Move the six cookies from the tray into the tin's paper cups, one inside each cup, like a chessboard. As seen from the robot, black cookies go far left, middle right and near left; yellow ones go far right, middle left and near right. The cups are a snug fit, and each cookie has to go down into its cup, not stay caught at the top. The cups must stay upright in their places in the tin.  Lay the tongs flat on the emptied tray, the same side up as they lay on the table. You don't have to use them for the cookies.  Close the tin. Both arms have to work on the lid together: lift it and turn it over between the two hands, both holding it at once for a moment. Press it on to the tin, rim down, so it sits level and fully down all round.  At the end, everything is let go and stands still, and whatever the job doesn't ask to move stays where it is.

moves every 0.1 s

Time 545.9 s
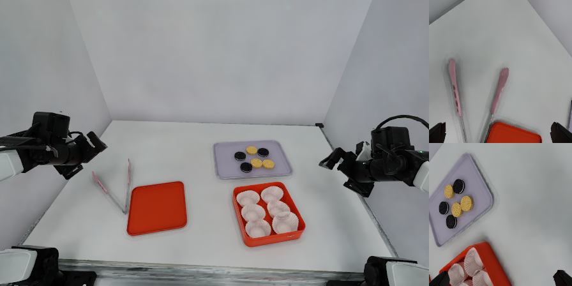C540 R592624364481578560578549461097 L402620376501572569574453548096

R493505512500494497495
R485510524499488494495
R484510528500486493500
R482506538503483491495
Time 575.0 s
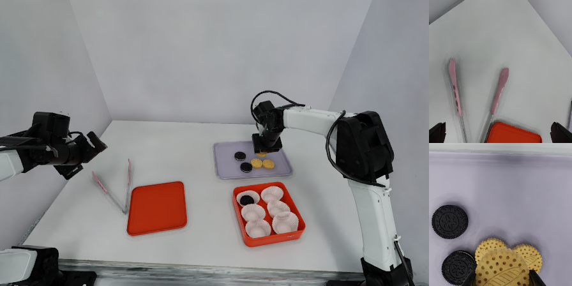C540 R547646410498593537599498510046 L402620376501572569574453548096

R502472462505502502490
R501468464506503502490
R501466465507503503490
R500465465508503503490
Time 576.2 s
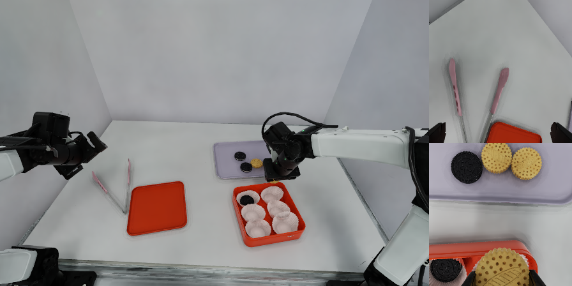C540 R550641373497593538599498512046 L402620376501572569574453548096

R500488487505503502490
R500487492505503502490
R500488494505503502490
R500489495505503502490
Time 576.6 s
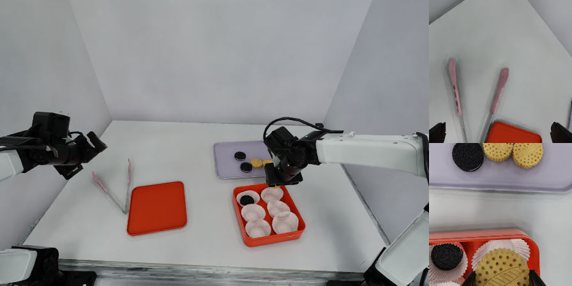C540 R550641369497592538599498512046 L402620376501572569574453548096

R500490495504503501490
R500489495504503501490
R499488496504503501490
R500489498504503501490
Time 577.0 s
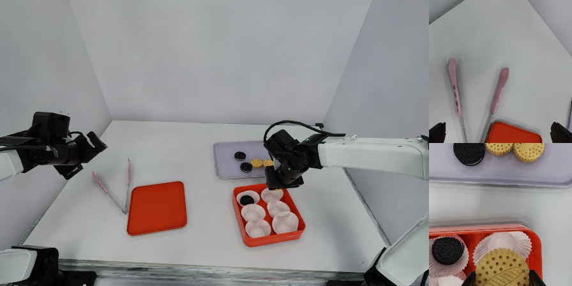C540 R550641366497592539599498512046 L402620376501572569574453548096

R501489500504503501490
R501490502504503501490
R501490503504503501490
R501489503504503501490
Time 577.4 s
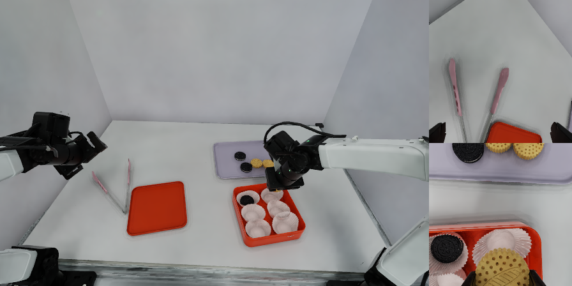C540 R551641365497592539599498512046 L402620376501572569574453548096

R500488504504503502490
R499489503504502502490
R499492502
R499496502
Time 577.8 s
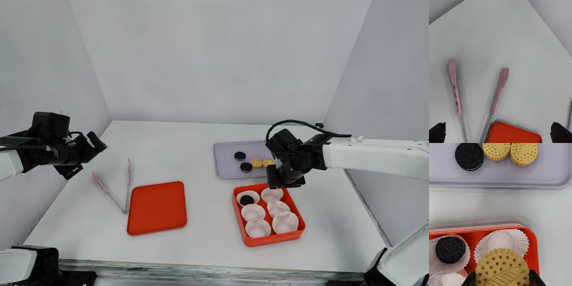C540 R551638366497591542600499510046 L402620376501572569574453548096

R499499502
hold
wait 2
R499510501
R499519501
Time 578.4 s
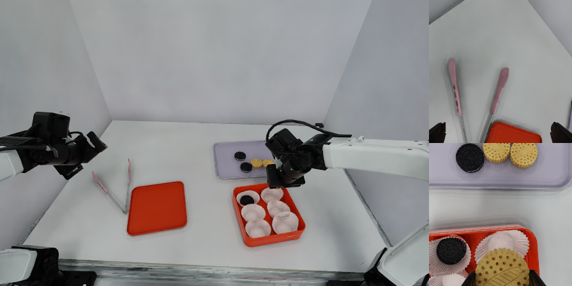C540 R550638367496590543600500510046 L402620376501572569574453548096

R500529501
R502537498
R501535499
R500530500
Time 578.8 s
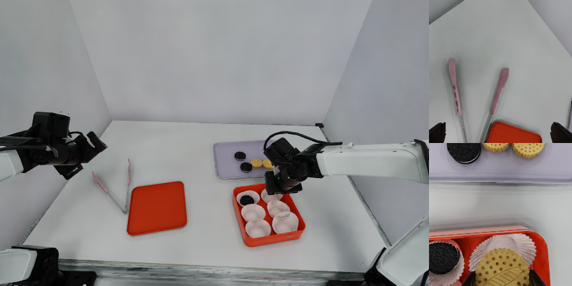C540 R550646366496590543600499510046 L402620376501572569574453548096

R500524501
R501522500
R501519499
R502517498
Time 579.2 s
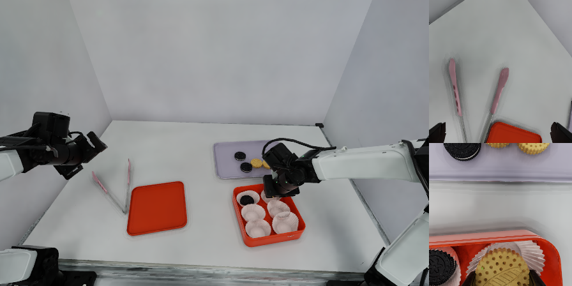C540 R550650367495590544600500510046 L402620376501572569574453548096

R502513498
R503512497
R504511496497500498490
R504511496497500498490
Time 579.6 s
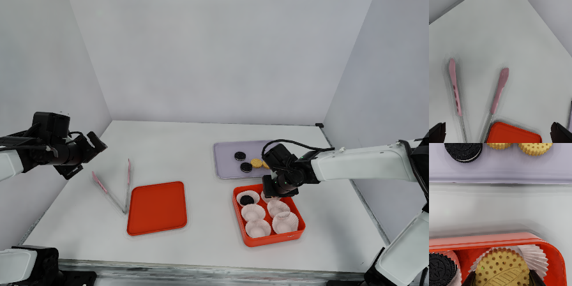C540 R549651367495589544600501510046 L402620376501572569574453548096

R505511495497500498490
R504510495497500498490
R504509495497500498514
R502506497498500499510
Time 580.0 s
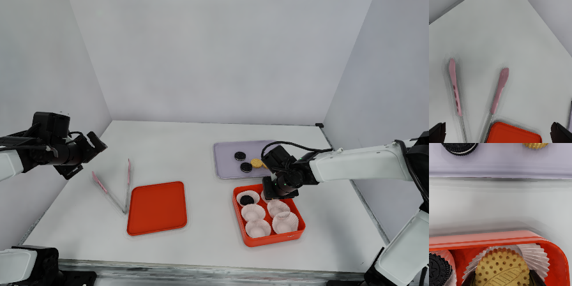C540 R550653367496590543600500510051 L402620376501572569574453548096

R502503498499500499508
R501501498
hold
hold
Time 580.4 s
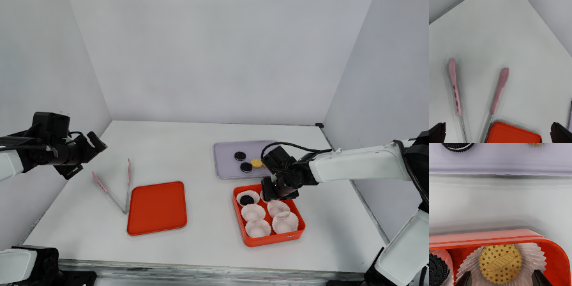C540 R550653366497591542600499510055 L402620376501572569574453548096

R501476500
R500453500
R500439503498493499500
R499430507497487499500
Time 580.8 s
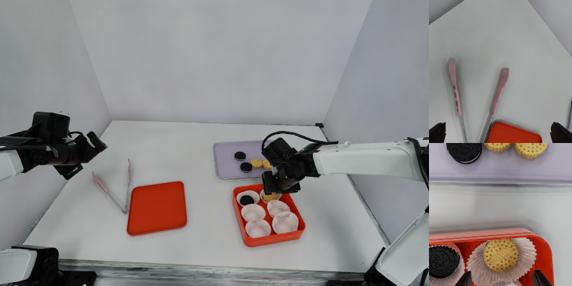C540 R549643368496590543599499511055 L402620376501572569574453548096

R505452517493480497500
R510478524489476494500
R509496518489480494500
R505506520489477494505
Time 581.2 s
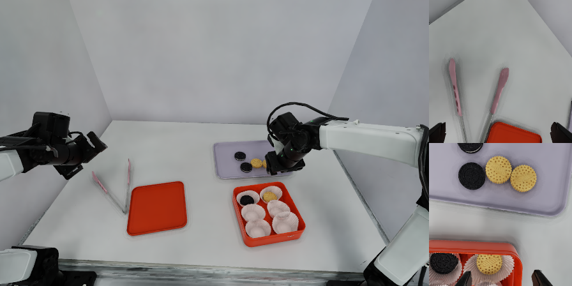C540 R553635377495593537597496524056 L402620376501572569574453548096

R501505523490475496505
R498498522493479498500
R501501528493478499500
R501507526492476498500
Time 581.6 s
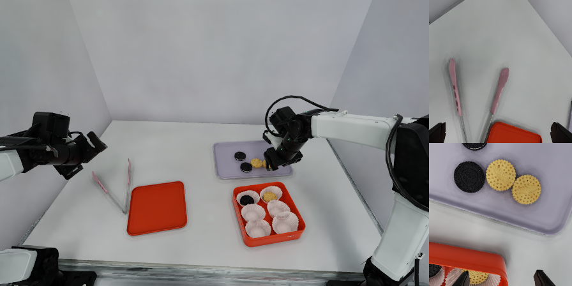C540 R554638385493595529591494541059 L402620376501572569574453548096

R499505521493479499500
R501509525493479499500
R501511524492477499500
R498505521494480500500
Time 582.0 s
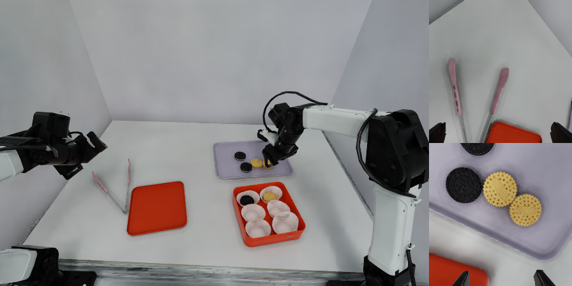C540 R554643395491597522583495556059 L402620376501572569574453548096

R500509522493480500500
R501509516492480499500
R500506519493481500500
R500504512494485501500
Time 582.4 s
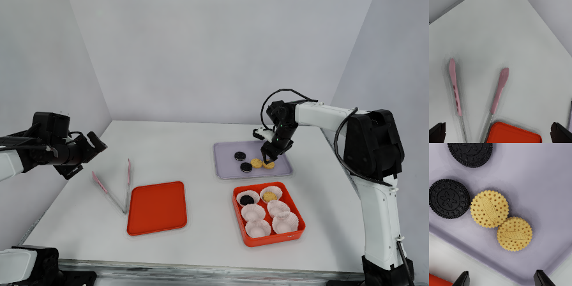C540 R555646403491598517574495567059 L402620376501572569574453548096

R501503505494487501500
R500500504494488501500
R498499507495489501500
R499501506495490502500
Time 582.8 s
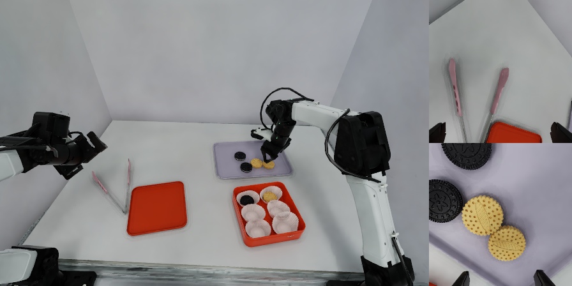C540 R556649407492599513567496574059 L402620376501572569574453548096

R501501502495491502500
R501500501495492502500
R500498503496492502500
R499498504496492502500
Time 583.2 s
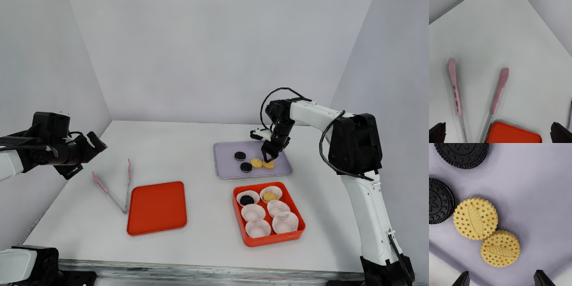C540 R556651410492599511563497578059 L402620376501572569574453548096

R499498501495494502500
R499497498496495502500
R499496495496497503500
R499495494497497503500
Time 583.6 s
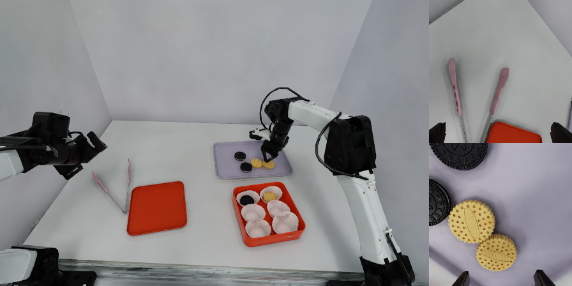C540 R556652411493599509560497580059 L402620376501572569574453548096

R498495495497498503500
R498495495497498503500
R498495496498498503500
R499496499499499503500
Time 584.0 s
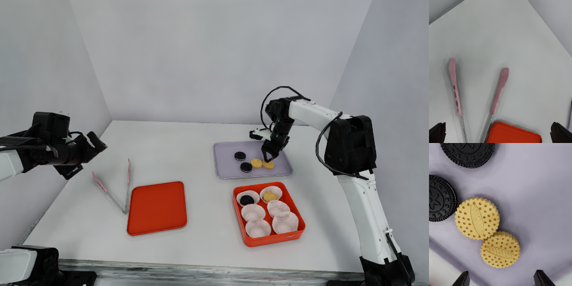C540 R556651410491599507559500581059 L402620376501572569574453548096

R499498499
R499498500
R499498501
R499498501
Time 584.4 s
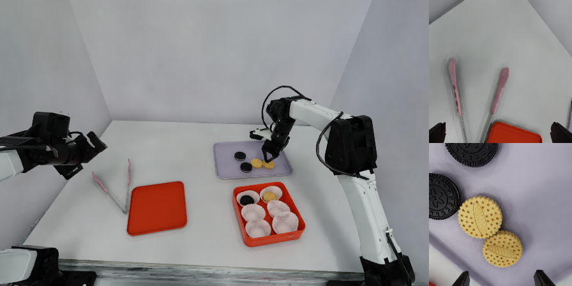C540 R556651409489599506559502581059 L402620376501572569574453548096

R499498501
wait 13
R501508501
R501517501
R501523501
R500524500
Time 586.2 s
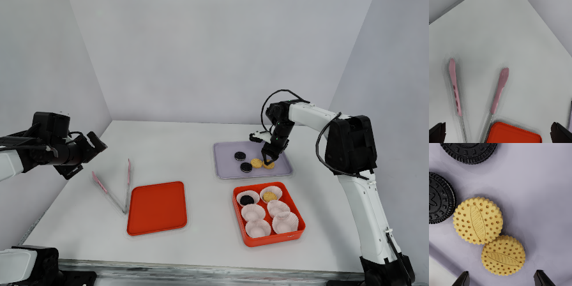C540 R556654409489599505559502581059 L402620376501572569574453548096

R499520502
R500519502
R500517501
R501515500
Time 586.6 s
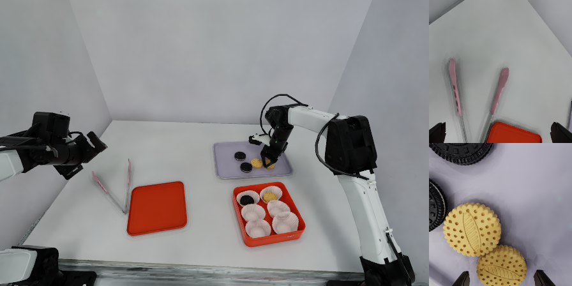C540 R556658410489599507559501581059 L402620376501572569574453548096

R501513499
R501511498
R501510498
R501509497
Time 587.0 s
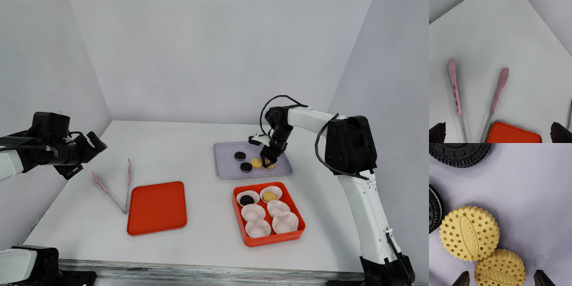C540 R556659410489599508559500581059 L402620376501572569574453548096

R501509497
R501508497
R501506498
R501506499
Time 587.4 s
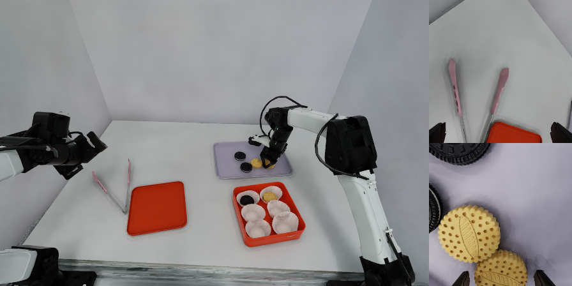C540 R556659410489599508559501581059 L402620376501572569574453548096

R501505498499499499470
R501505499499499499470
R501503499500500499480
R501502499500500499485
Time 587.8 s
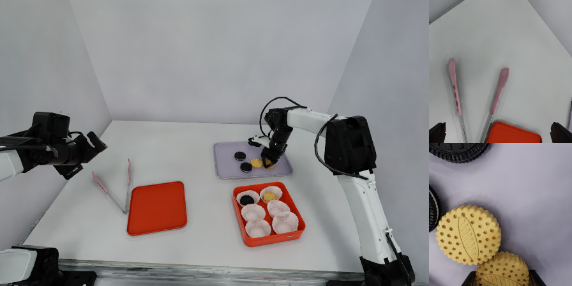C540 R556660410489599507559501581046 L402620376501572569574453548096

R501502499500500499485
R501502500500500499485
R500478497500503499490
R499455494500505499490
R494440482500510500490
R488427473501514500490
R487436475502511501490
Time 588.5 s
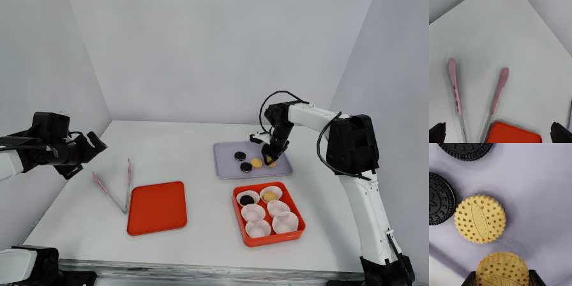C540 R555652406492599506564500577046 L402620376501572569574453548096

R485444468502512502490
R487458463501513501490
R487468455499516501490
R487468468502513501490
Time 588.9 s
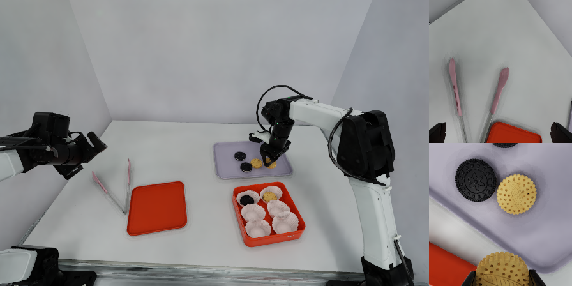C540 R551644394494600504571501570046 L402620376501572569574453548096

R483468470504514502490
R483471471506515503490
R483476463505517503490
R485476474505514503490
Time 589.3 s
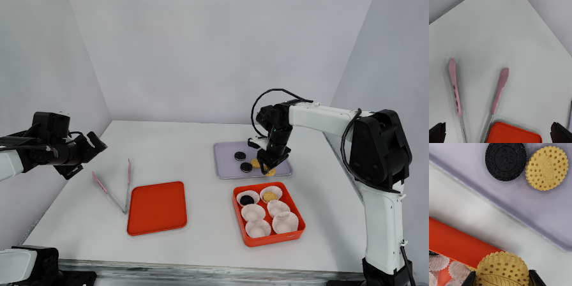C540 R547642382496600504578501563046 L402620376501572569574453548096

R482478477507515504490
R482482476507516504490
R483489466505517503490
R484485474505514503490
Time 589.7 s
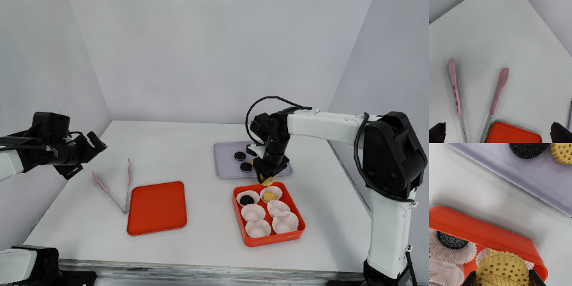C540 R543642372498600505584499554046 L402620376501572569574453548096

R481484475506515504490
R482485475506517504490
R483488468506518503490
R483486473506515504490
